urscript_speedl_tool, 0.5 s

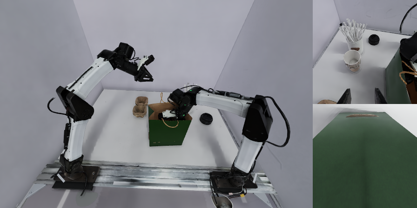R 116 550 412, -29 95 -5, 7 -3 -100, 77. L -22 327 579, 84 52 16, 20 -1 -98, 31. Camera 696, 2 67 74, 100 -3 0

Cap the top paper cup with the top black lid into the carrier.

speedl(in_tool([0.001, 0.001, 0.000, 0.00, 0.00, 0.00]), a=5) # right
rq_move(49) # right
speedl(in_tool([0.000, 0.000, 0.000, 0.00, 0.00, 0.00]), a=5) # left
rq_move(174) # left
